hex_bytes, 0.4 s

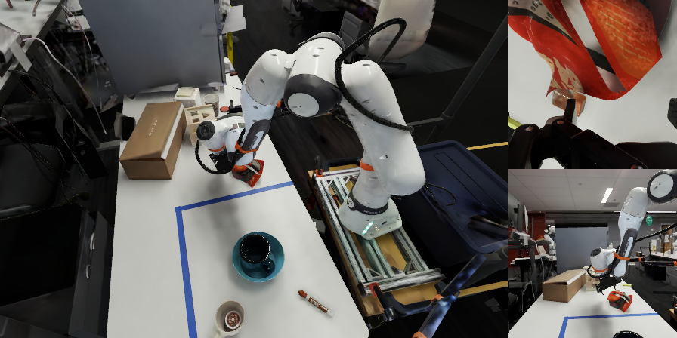R -109 836 836, 16 85 51, -86 37 -35, 85. Camera 899, 0 74 67, 100 0 0

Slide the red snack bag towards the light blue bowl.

7A26E798E84B7FD887007
